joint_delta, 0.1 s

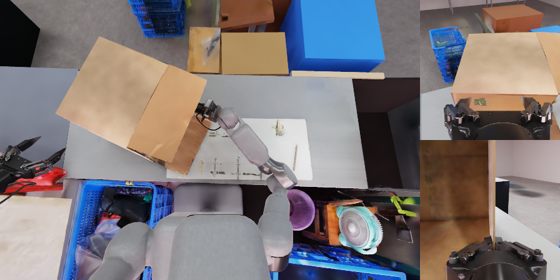R joints -23 71 -15 83 30 -23 -27, 601 154 85, 42 86 -28, 90 -44 0, 3. L joints 34 79 27 -105 -119 7 71, 298 442 462, 75 -32 -59, -38 -93 3, 88. Camera 154 -24 1081, 24 1 -97, -1 -100 -1

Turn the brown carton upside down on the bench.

R572554464384494545412497
